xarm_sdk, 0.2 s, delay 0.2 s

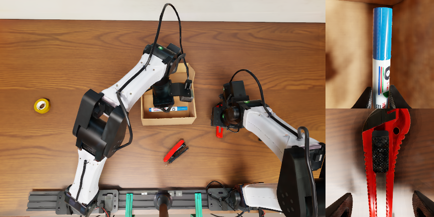R 280 -227 20, 16 -2 -99, -10 -99 0, 56. L 310 -15 79, -29 -19 -94, -95 -1 30, 15. Camera 64 27 788, 33 -4 -94, -2 -100 3
right.set_servo_cartesian([280.0, -227.2, 19.9, -179.9, -9.5, -5.8])
right.set_gripper_position(510)
left.set_servo_cartesian([310.4, -14.7, 78.7, 162.2, -10.3, -86.3])
left.set_gripper_position(140)

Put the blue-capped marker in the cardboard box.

right.set_servo_cartesian([279.3, -227.3, 15.4, -180.0, -9.3, -5.8])
right.set_gripper_position(513)
left.set_servo_cartesian([304.3, -11.0, 27.1, 160.7, -8.6, -85.3])
left.set_gripper_position(0)
